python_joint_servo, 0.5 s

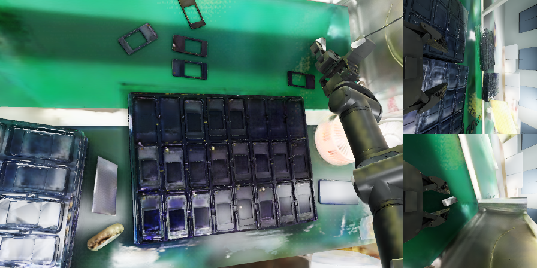R joints -33 -46 25 -27 -68 6 -9, 489 -780 28, 56 -59 -58, -72 -69 1, 49. L joints -6 20 33 -116 -25 56 -77, 482 448 219, 76 -30 -58, -37 -93 -1, 92. Camera 341 80 845, 3 -37 -93, -37 -87 33
right.servo_j([-0.570, -0.797, 0.430, -0.470, -1.184, 0.096, -0.149])
right.gripper.move(0.049)
left.servo_j([-0.104, 0.346, 0.572, -2.024, -0.442, 0.969, -1.344])
left.gripper.move(0.092)

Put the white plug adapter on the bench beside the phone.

right.servo_j([-0.669, -0.742, 0.453, -0.295, -1.129, 0.055, -0.071])
right.gripper.move(0.048)
